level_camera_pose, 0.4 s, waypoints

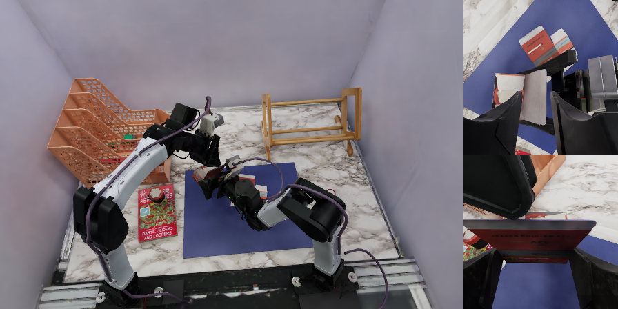R -87 829 466, -65 7 76, 73 31 60, 81. L -70 738 484, 64 71 29, 67 -34 -66, 37. Camera 934, -1 83 56, 100 2 0
R478707367435507576573531560081 L483685371564571529567466434037

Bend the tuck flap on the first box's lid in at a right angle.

R479707366435508576574531560070 L482686370566570528566465433037
